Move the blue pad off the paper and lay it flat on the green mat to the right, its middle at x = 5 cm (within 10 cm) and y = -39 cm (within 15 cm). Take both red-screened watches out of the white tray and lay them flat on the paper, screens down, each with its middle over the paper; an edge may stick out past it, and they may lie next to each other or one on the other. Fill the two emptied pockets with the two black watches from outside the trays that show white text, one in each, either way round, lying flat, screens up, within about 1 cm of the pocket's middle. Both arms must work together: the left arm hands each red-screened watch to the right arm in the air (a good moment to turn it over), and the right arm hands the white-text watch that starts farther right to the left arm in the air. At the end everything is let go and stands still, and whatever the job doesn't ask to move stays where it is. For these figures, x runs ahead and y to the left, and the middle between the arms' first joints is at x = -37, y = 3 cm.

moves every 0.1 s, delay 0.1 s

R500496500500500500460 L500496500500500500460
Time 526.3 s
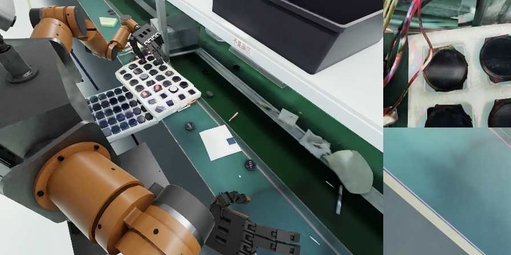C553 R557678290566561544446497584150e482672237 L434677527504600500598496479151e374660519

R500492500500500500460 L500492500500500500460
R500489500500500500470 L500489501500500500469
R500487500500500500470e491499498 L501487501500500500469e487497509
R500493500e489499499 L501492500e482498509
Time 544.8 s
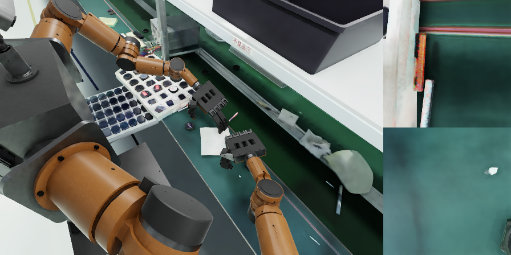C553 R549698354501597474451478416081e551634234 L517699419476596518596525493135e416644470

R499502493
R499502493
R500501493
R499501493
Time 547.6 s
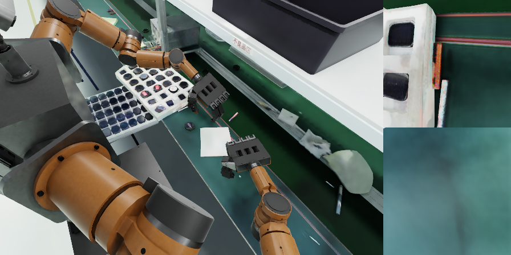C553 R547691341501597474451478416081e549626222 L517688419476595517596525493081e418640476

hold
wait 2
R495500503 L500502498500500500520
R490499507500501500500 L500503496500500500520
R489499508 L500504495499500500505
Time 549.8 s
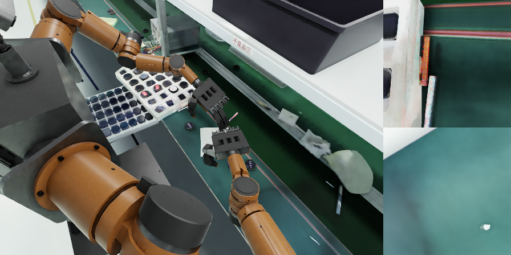C553 R531690353500596474446478419081e554626234 L517693416476596517597525493135e417642472

R496500503
R496500503 L500501500
R497499502
R497500502500501500500 L500501500e502497504
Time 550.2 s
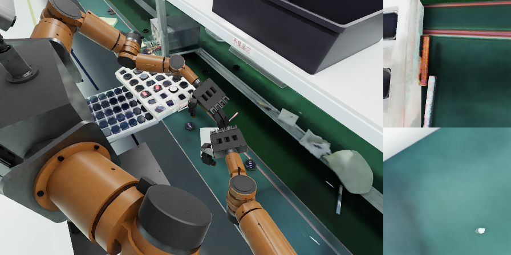C553 R530690354500596474446478419081e555627236 L517694416476596517597525493135e417642472

R497500502 Le502496504
R497500501e503495503 L500501501
R498500501e503495502
R500500502 L500501500
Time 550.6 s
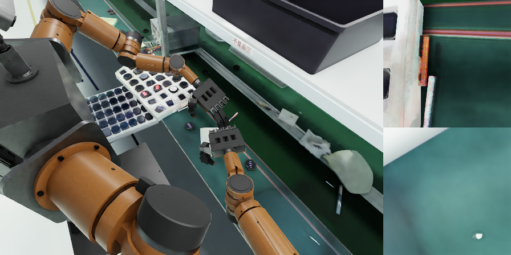C553 R529690355499596474445477420081e556626237 L517694417476596517597525493135e418641473

R498500502 L500502500
R498499501
R498499501
R498500502
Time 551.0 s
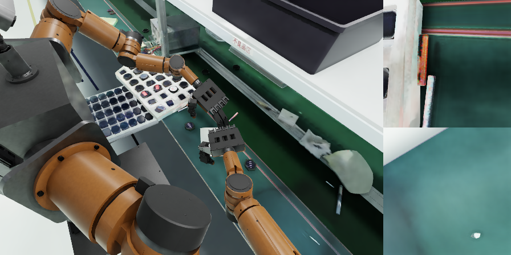C553 R528690355499596474445478420081e556626238 L517694416476596517597525493135e418641473

R498500502
R498500501 L500501500
R498500501
R498500501
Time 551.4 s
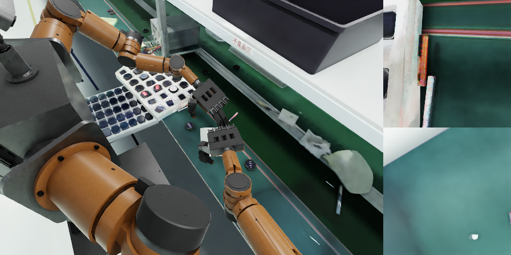C553 R527690356499596474445478420081e556626239 L517694417476596517597525493135e418641473

hold
hold
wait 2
R500505500 L500505500
R500511500 L500509500
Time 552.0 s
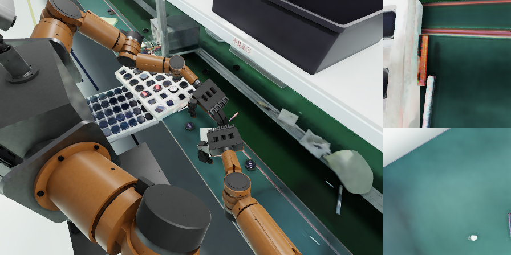C553 R527691356499596474445478419081e556626239 L517695417477596517597525493135e418641473

R500512500 L500507499
R500512500 L500505499
R500510500 L500505500
R500507500 L500504500
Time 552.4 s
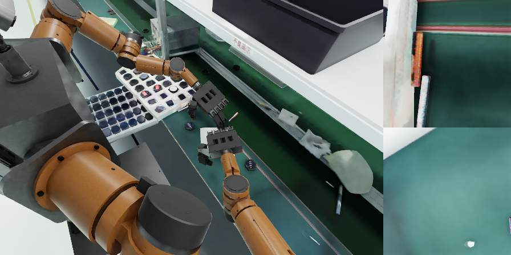C553 R527695356499596474445478419081e554630239 L518698416477596517597525493135e417642471

R500505500 L500502500
R500504500 L500502500
R500503500
R500502500 L499501500
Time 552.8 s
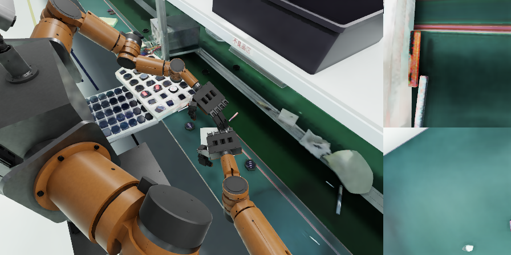C553 R527698356499596474445478419081e553632239 L518699416477596517597525493135e417642471

R500502500 L499501500
L500502500
hold
hold
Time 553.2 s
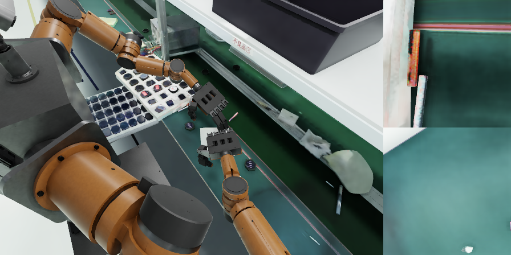C553 R527698356499596474445478419081e553633238 L518699416477596517597525493135e417642471

R504501499
R507501498500498500500
R509500498500497500500
R510500499500498500500
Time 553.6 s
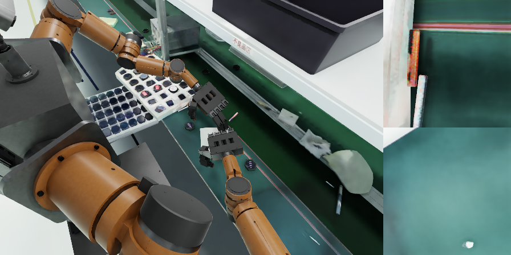C553 R529698356500596474447478418081e552633237 L518699416477596517597525493135e417642471

R509500499500498500500 Le502496504
R509500499500497500500 Le502496504
R509500500500497500500
R509500500500498500500
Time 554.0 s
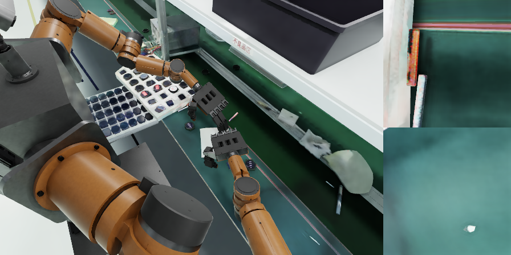C553 R533698355501596474451477416081e552634236 L517699416476596517597525493135e417641472

R509500500500498500500
R509500500500497500500
R509500500500497500500
R509500501500497500500
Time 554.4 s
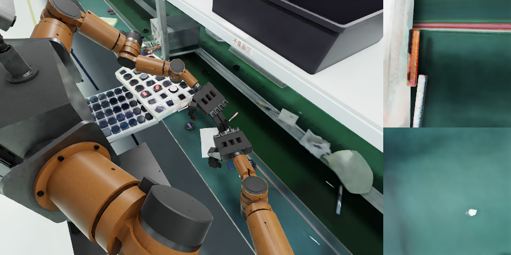C553 R536698355502596474455477414081e551635236 L517699416477596517597525493135e417641472

R506500501
R502500500e497504499
R500499500
R501498500
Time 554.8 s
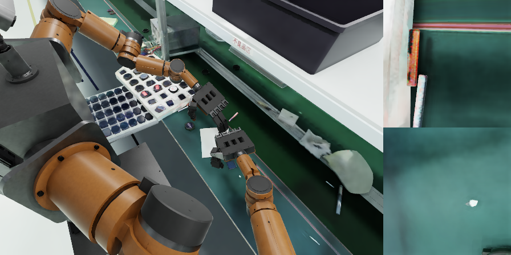C553 R538698355502596474456477413081e551635237 L517699416476596517597525493135e417641472

R500494500 L500498500
R500491500 L500496500
R501488500 L500493500
R501487500 L500490500
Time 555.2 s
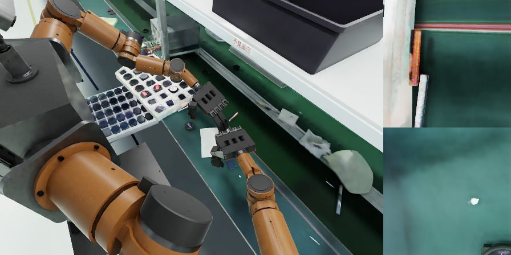C553 R538695355502596474456477413081e552633236 L517698416476596517597525493135e417641472

R501493500 L501493501
R501492500 L501492501500500500489
R500487500 L500488500500500500489
R501492500 L500492500
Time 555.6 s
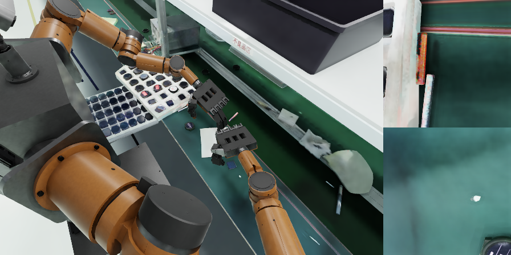C553 R538690355502596474456477413081e554629236 L517694416476596517596526493124e418640474

R501494500 L500492500500500500477
R500490500 L500488500500500500476
R501494500 L501493501
R501496500 L501493501500500500481
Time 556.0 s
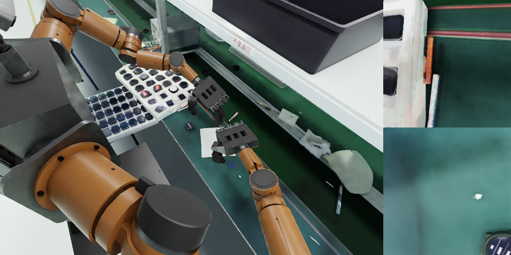C553 R538687355502596474456477413081e556626236 L517690416476596517596525493100e419638476

R500494500 L500489500500500500481
R500496500 L501494500
hold
hold
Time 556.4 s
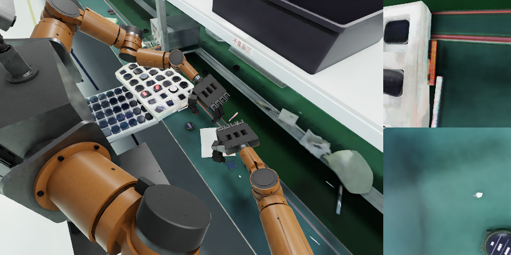C553 R538685355502596474456477413081e556624236 L517688417476596517597525493081e419637477

hold
R496504500
R491508500
R489510500
R490510499
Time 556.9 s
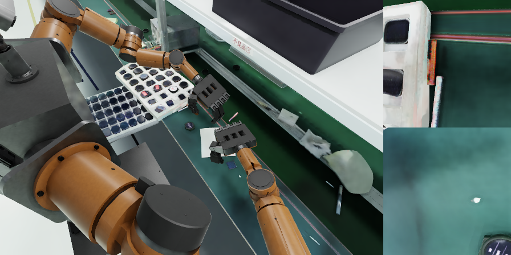C553 R536687355503596474456478413081e556626237 L517688416476596517597525493081e419637477

R493506499
R492506500
R490509500
R490509499
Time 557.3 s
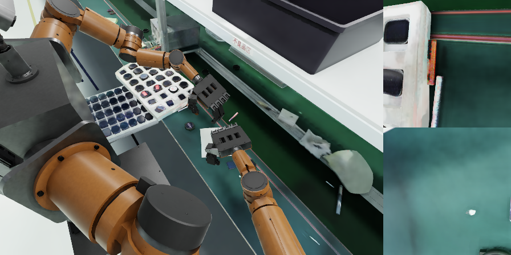C553 R532691355503596474456478413081e555628237 L517688416476596517597525493081e419637477

R491508499
R492507499
R496508500
R499509500
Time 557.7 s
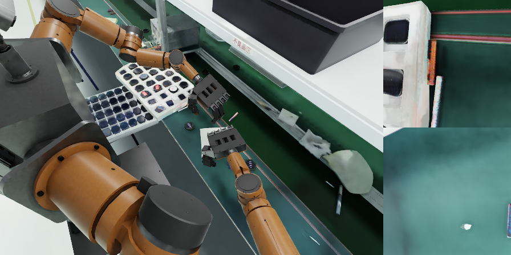C553 R529694355503596474456478413081e554630237 L517688416476596517597525493081e419637477

R499506500
R500505500
R500505500
R499504500
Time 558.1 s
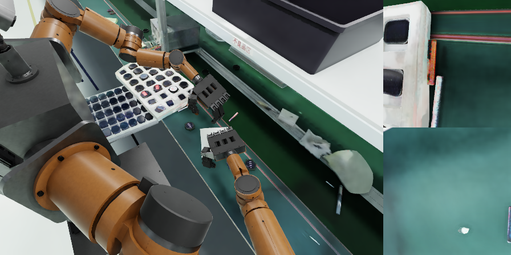C553 R529697355503596474456478413081e552633237 L517688416476596517597525493081e419637477

R500503500
hold
R500501500
R500501499
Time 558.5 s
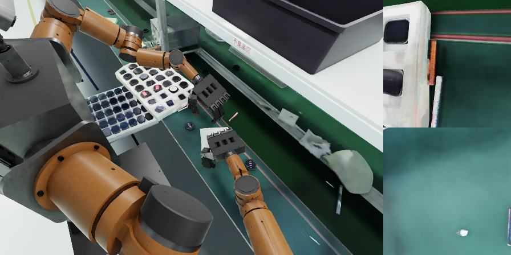C553 R529698355503596474456477413081e552634237 L517688416476596517597525493081e419637477

R500501499
R502501500500498500500
R504501500500497500500
R505500500501498500500
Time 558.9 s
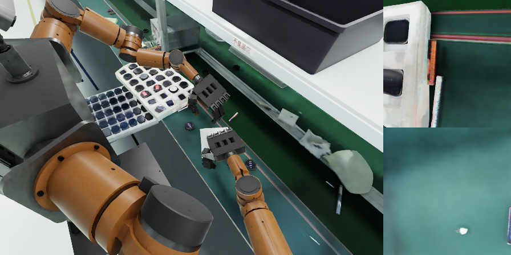C553 R529698355503596474458478412081e551635237 L517688416476596517597525493081e419637477

R504500499500498500500
R503501499500498501500
R504500500
R503500500500499500500
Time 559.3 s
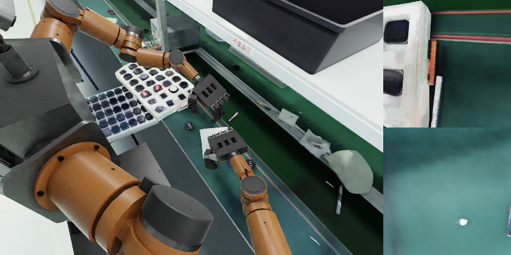C553 R531698355504597475461478411081e550637236 L517688416476596517597525493081e419637477

R503500500500498500500
R503500500500498500500
R502500500
R501500500
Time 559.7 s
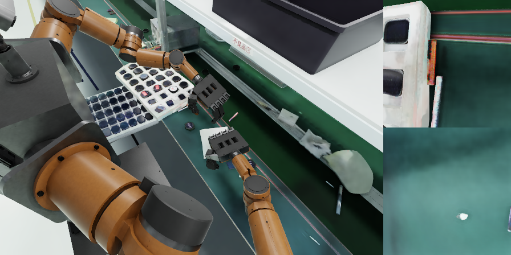C553 R532698355504597475463478410081e550637237 L517688416476596517597525493081e419637477

R502501499500499500500
R503501499500498500500
R503500500
R502500500500498500500
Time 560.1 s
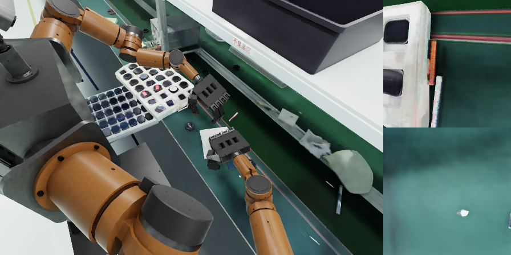C553 R533699355505597475465478409081e550638237 L517688416476596517597525493081e419637477

R502500500
R503500500
R503500500500498500500
R502500500
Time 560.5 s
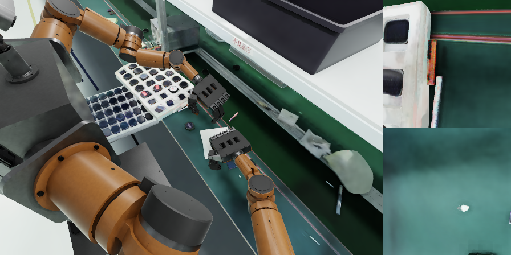C553 R534698355505597475467478408081e550638237 L517688416476596517597525493081e419637477

hold
hold
hold
hold
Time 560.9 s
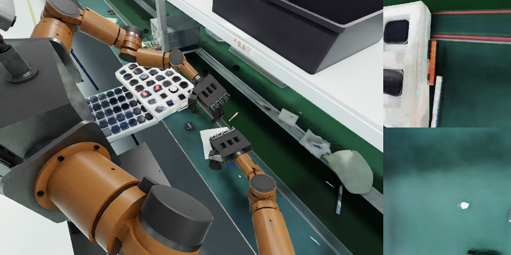C553 R534698355506597475468478408081e550638238 L517688416476596517597525493081e419637477

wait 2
R504500501500497500500
R508500501500494500500
R509500502500494500500
R509500503500495500500
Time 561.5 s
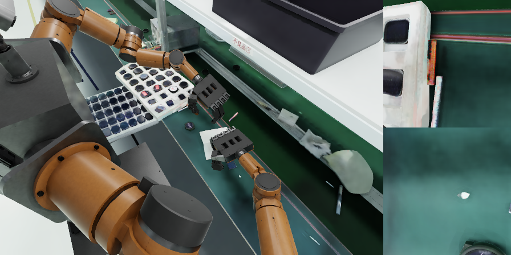C553 R536699355507597475474478406081e551638240 L517688416476596517597525493081e419637477

R510500503500494500500
R509500502500494500500
R509499503500494500500
R509500503500494500500
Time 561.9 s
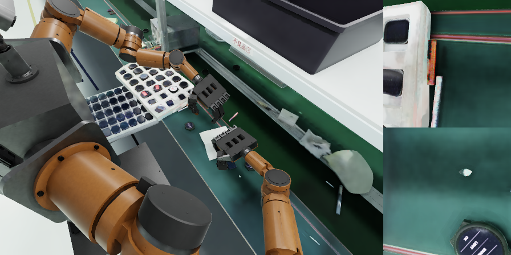C553 R540699356509597476483478404081e552638245 L517688416476596517597525493081e419637477

R505500502
hold
R500498500
R500496500
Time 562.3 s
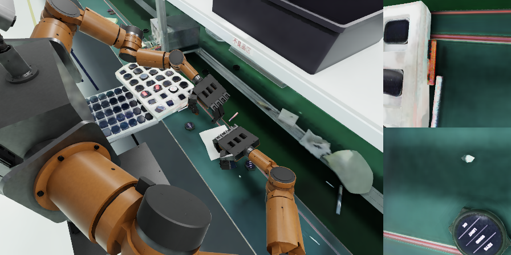C553 R542698356510597476487478403081e553638248 L517688416476596517597525493081e419637477

R500492500
R500489500
R501488500
R501487500
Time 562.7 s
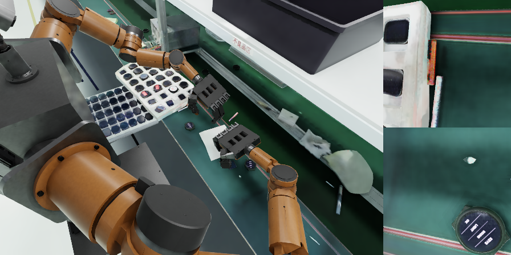C553 R542695356510597476487478403081e554636247 L517688416476596517597525493081e419637477

R500492500
R500492500
R500488500
R501491500
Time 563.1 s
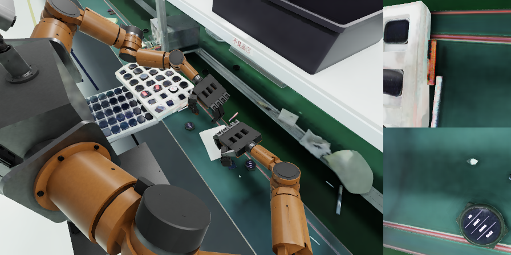C553 R542690356510597476487478403081e555634247 L517688416476596517597525493081e419637477

R501497500
hold
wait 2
L497498498499501501500e499501501
L491495493495502502500e497506501
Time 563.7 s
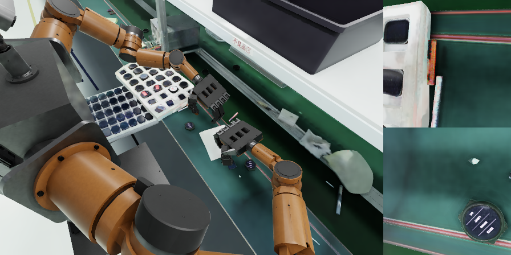C553 R542688356510597476487478403081e555633247 L517687416476596517596526493081e419638477

L483491489491504503500e493513502
L476485487487506503500e489517503
L471479489484507503500e486521504
L465475495483508503500e483524503
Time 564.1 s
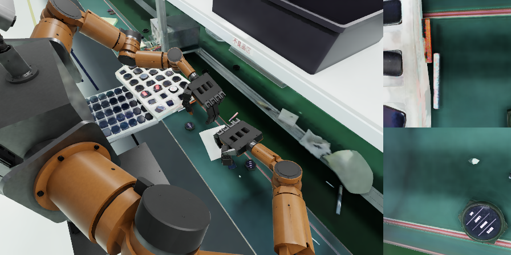C553 R542688356510597476487478403081e555633247 L508681411473596503594527480081e415644478

L461470503483509501500e480526504
L458469514483509498500e476527505
L454472524485509496500e473528505
L449478532489508494500e471527506
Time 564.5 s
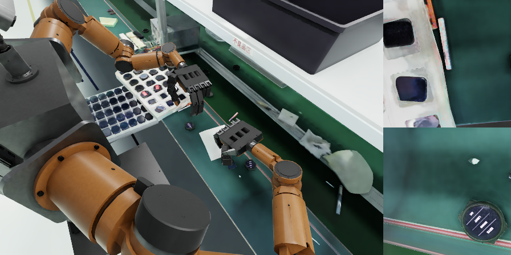C553 R542688356510597476487478403081e555633247 L490667414473595482590518460081e406655480

L445484537492508492500e469526506
L442493539496508492500e469523506
L441501538500506492500e468521506
L441507535503506492500e468519505
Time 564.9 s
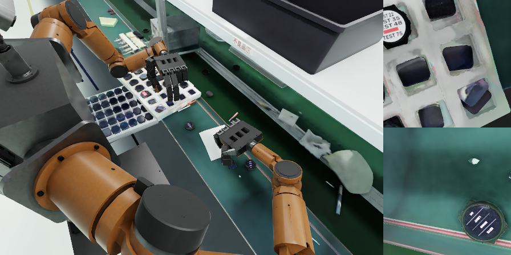C553 R542688356510597476487478403081e555633247 L464661430482595476585503447081e393665482

L444512531506506493500e472515505
L451514526507505495500e474512505
L459513520506504496500e479509504
L469511515505503497500e484506502
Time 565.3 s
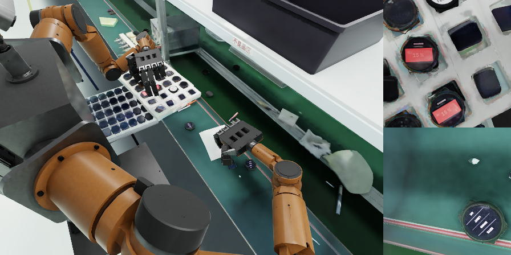C553 R542688356510597476487478403081e555633247 L440666442490598486580499440081e382672484

L483507508504502499500e491503502
L494503503e497501501
hold
hold
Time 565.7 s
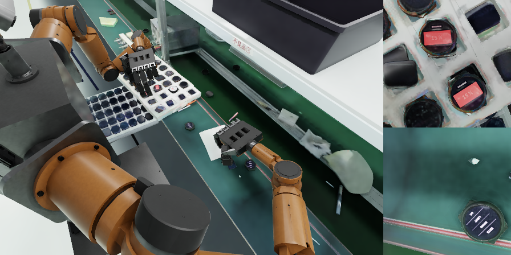C553 R542688356510597476487478403081e555633247 L434668445491599491578501438081e378673485

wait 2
L501502502500499499500e499500500
L505507508502498496500e496501503
L510512517505498492500e494501508
L513517525507497490500e492501511
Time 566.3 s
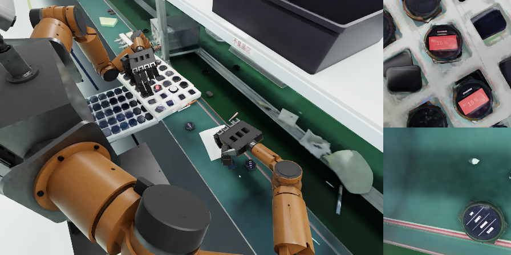C553 R542688356510597476487478403081e555633247 L436670448497600493579498439081e376673486

L515519530509496488500e489501512
L516519535510496487500e487501514
L515518537511496487500e487500515
L513516537512497487500e486500514
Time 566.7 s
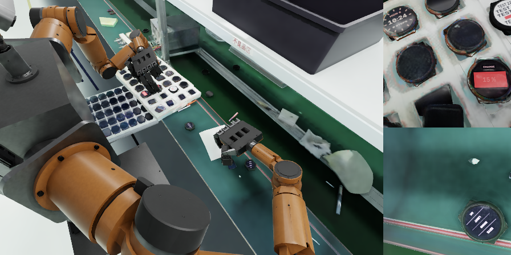C553 R542688356510597476487478403081e555633247 L443678462518598508581490443081e372673491

L510514535511498488500e488499513
L508511530509498490500e490499510
L506507523507499493500e493499508
L503504514504500496500e496499505
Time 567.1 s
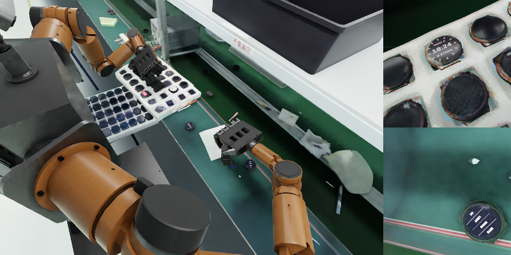C553 R542688356510597476487478403081e555633247 L448684476534591524581485443081e367673496

L501501505e498500502
hold
hold
hold
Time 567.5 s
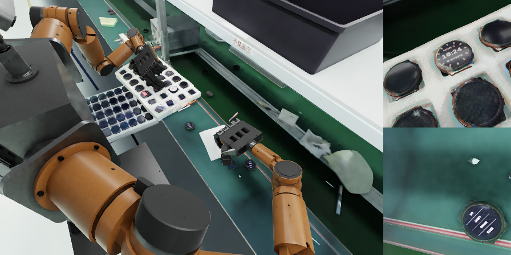C553 R542688356510597476487478403081e555633247 L448684479536589527580484443081e366673497

hold
L500505500
L500510500
L499511500
L499511500
L500509500
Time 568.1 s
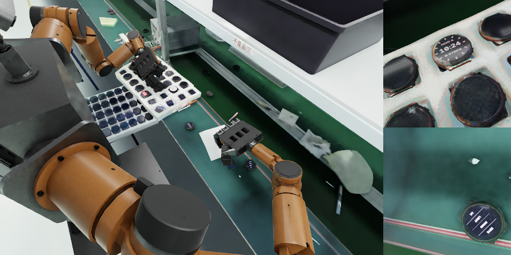C553 R542688356510597476487478403081e555633247 L448688479537589527580484443081e365674497

L500508499
L500506499
L500503500
L500500500
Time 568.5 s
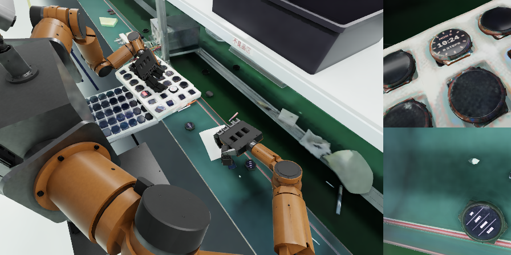C553 R542688356510597476487478403081e555633247 L448690479537589526580484443080e364674496

L500500500
L501498500
L500496500
L501494501
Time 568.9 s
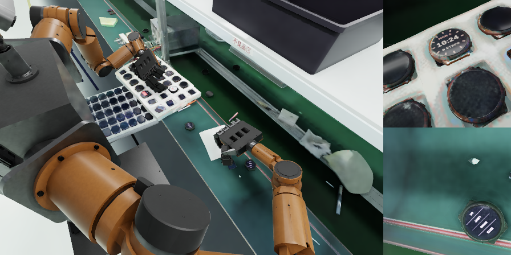C553 R542688356510597476487478403081e555633247 L448690479536589526580484443080e364674496

L500495500
hold
hold
hold
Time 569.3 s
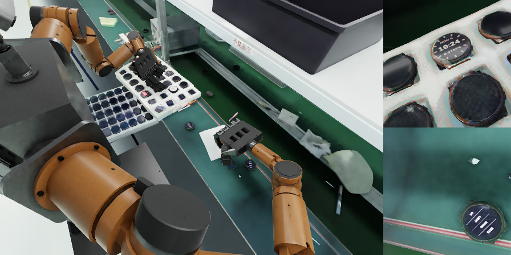C553 R542688356510597476487478403081e555633247 L448688479536589527580484443080e364674496

L501501499500500500494
L502502499500500500494
L501502500
L500502500
L500502500
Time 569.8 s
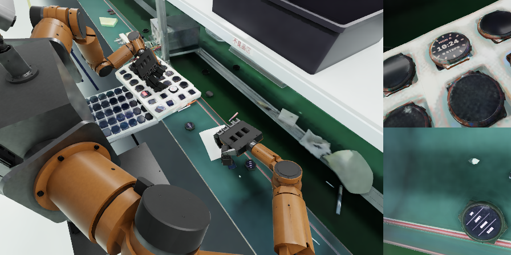C553 R542688356510597476487478403081e555633247 L449689479537589527580484443074e365674496

L500502500
L501502499500500500490
L501502499500500500490
L501502499500500500493
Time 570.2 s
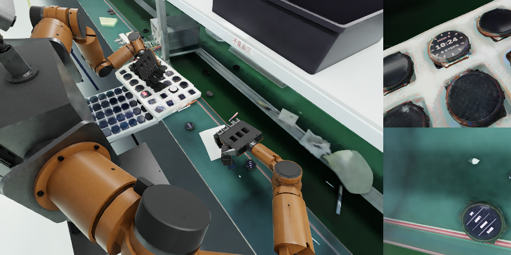C553 R542688356510597476487478403081e555633247 L449690479537589527580484443064e364674496

L502501499500500500493
L501501499500500500492
L500501500500500500494
hold
